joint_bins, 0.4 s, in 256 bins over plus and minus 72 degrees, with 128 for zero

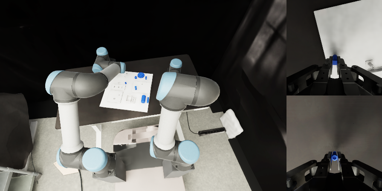R joints -196 -71 117 -136 -90 -4, 528 -263 47, 0 0 -100, -21 -98 0, 12. L joints -192 -52 86 -124 -90 13, 699 237 39, 0 0 -100, -42 -91 0, 9. Camera -170 -14 1076, 53 -2 -85, -7 -100 -2

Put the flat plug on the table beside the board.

128 128 128 128 128 128 77 128 128 128 128 128 128 0
